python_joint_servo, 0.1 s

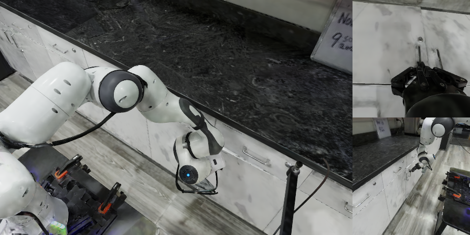R joints -3 75 -27 -92 142 137 -141, 615 -287 -263, 72 1 -70, -3 100 -1, 9. Camera 0 -492 790, 53 35 -77, 56 -83 0
arm.servo_j([-0.057, 1.317, -0.468, -1.610, 2.471, 2.387, -2.463])
arm.gripper.move(0.009)

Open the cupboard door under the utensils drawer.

arm.servo_j([-0.066, 1.252, -0.523, -1.769, 2.283, 2.289, -2.466])
arm.gripper.move(0.000)
